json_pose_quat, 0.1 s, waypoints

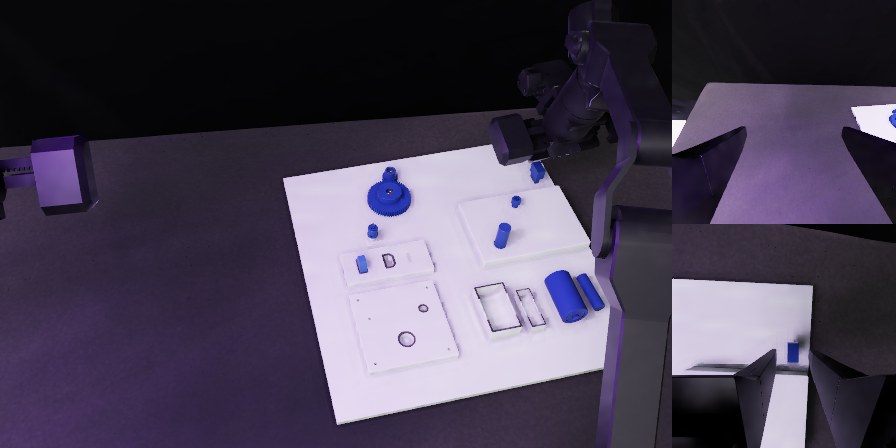R 532 -354 61, 31 5 -95, 16 -99 1, 29. L 348 254 286, 78 2 -62, 3 -100 0, 86. Camera -106 -10 735, 63 -5 -78, -10 -100 -1
{"right": {"position": [0.532, -0.354, 0.061], "rotation": [0.010, -0.984, -0.080, -0.160], "gripper": 0.029}, "left": {"position": [0.348, 0.254, 0.286], "rotation": [0.006, -0.901, -0.012, -0.434], "gripper": 0.086}}

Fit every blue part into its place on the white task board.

{"right": {"position": [0.530, -0.357, 0.061], "rotation": [0.009, -0.984, -0.079, -0.158], "gripper": 0.031}, "left": {"position": [0.348, 0.254, 0.287], "rotation": [0.006, -0.901, -0.013, -0.435]}}
